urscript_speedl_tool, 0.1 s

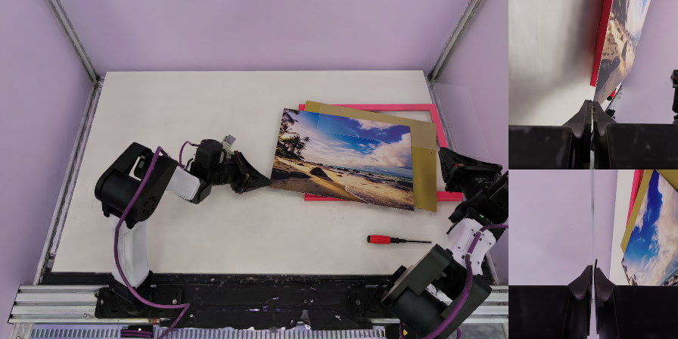R 443 753 479, 7 25 97, -4 97 -25, 1. L 19 918 498, 83 44 35, 40 -90 16, 2. Camera 968, -1 86 50, 100 1 0

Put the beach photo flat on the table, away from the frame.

speedl(in_tool([0.000, 0.000, 0.000, 0.00, 0.00, 0.00]), a=5) # right
rq_move(255) # right
speedl(in_tool([-0.001, -0.004, 0.004, 0.05, 0.02, 0.00]), a=5) # left
rq_move(160) # left
